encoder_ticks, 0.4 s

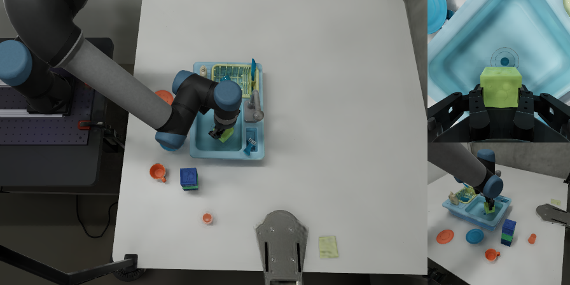R joints -202 -52 100 -138 -90 200, 623 -111 111, -1 0 -100, 67 74 -1, 42. Camera 594 -456 1095, -1 29 -96, 100 2 0
-254,1456,3189,483,1023,4324,42

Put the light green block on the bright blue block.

-323,1342,3214,563,1023,4438,3
